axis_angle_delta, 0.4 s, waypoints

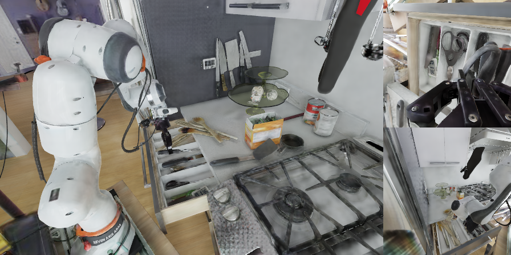R 361 140 -5, -20 -52 -83, 23 80 -56, 8. Camera 44 -478 590, 49 66 -57, 75 -65 -10

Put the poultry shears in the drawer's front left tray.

position: 3.6 7.0 -6.4; rotation: -0.60 0.34 -0.72 3.0; gripper: 0.0
